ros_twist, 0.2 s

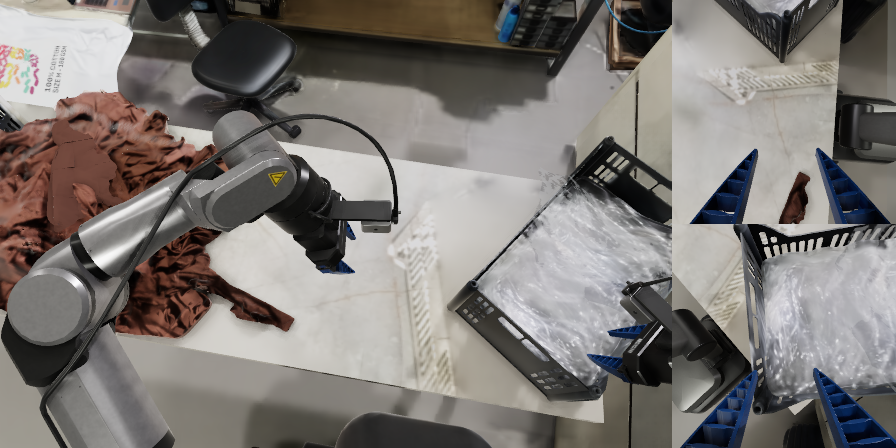R 318 -368 231, 18 34 -92, 76 -64 -9, 55. L 392 69 276, -2 -47 -88, -99 -12 8, 58. Camera 133 47 988, 40 7 -92, 17 -99 0

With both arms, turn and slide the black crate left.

right_twist: {linear: {x: -0.029, y: 0.005, z: -0.008}, angular: {x: 0.03, y: 0.06, z: 0.03}}
right_gripper: {position: 0.055}
left_twist: {linear: {x: 0.003, y: -0.107, z: -0.016}, angular: {x: -0.16, y: -0.10, z: -0.36}}
left_gripper: {position: 0.052}
